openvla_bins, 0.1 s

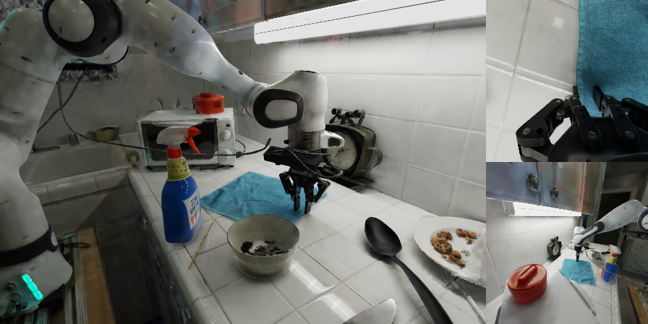R 160 122 727, 3 94 33, -78 -19 60, 28. Camera 399, -5 -93 -36

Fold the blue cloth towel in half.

129 128 128 128 128 128 1
